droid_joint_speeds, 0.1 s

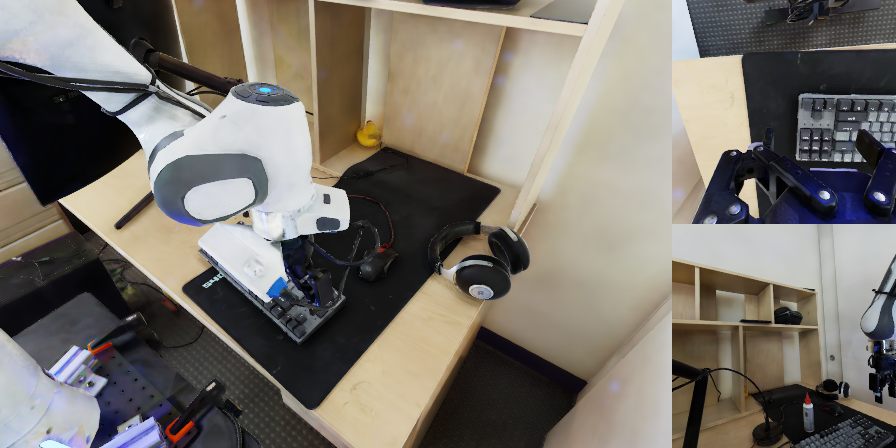R joints -28 -7 0 -156 0 150 -22, 357 -189 140, 2 0 -100, 13 99 0, 88. Camera 93 -465 622, 61 45 -65, 58 -81 -1

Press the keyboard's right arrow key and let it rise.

done
